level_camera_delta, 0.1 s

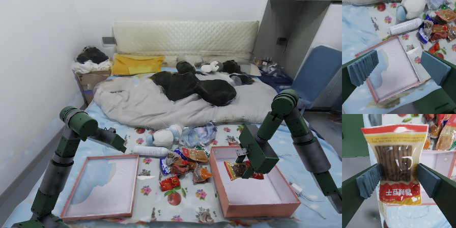R 273 533 376, -14 99 -2, -2 1 100, 60. L -240 533 483, 17 90 40, 92 0 -39, 77. Base. Camera 786, 0 59 80, 100 0 0

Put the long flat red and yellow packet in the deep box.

R500500502501500500495 L500500500500500500499 B500500500
